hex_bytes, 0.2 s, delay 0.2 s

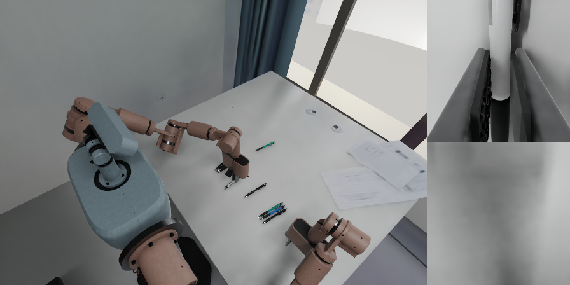R 324 955 242, 0 100 1, 62 1 -78, 82. L 111 1020 606, 8 99 -9, -66 12 74, 9. Camera 1038, 0 77 64, 100 0 0

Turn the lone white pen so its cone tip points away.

80080080080080080003A80080080080A805808F73
